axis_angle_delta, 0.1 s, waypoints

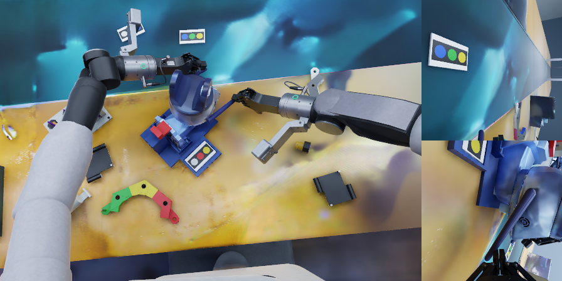R 464 -62 57, 44 74 -50, 27 42 86, 0. L 560 15 70, 18 -86 -49, 4 -49 87, 0. Camera 151 -13 854, 25 3 -97, -9 -99 -6

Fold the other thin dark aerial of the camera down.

right position: 0.0 0.0 -0.1; rotation: -0.95 -0.14 -0.27 0.6
left position: 0.0 0.2 -1.0; rotation: 0.41 -0.05 0.91 0.6
